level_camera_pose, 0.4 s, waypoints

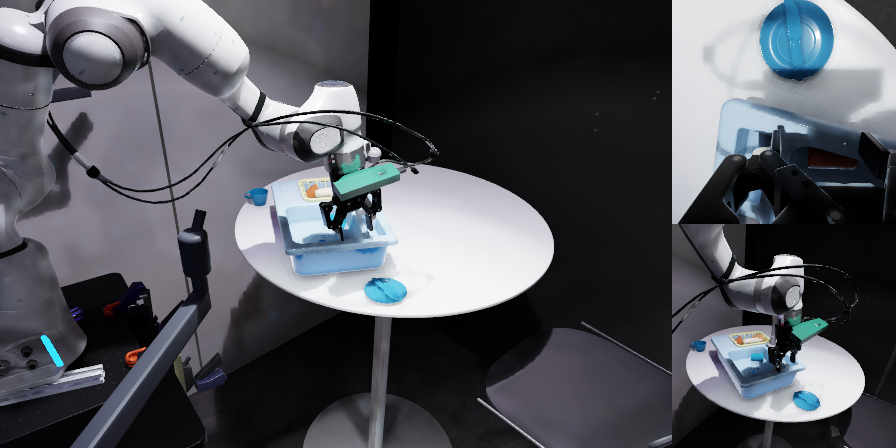R 48 551 973, 15 99 4, -91 16 -39, 70. Camera 673, 0 48 88, 100 0 0
R512638493515599504409516461070

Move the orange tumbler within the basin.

R502637501524597497408522467070
